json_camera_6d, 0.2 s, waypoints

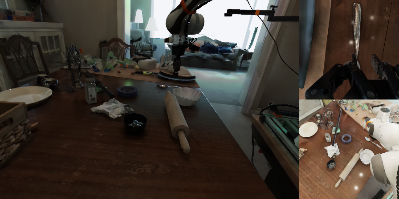R 151 -145 949, -4 92 39, -4 39 -92, 36. Camera 326, 6 -91 -41
{"arm": {"position": [0.151, -0.145, 0.949], "rotation": [0.998, 0.051, -0.021, -0.039, 0.386, -0.922], "gripper": 0.036}}

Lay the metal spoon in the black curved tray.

{"arm": {"position": [0.147, -0.147, 0.952], "rotation": [0.998, 0.063, -0.007, -0.032, 0.405, -0.914], "gripper": 0.036}}
